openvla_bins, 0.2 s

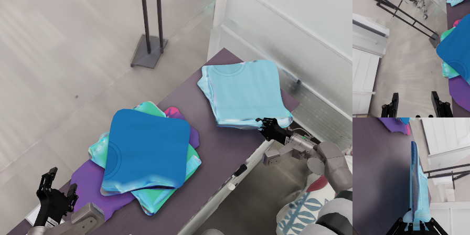R 297 18 1243, -65 -44 61, -1 -81 -59, 9. L -266 149 805, 2 -63 78, 53 67 52, 58. Camera 1195, 0 -45 -89

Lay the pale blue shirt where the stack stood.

128 135 135 134 128 127 0 128 128 128 128 128 128 219
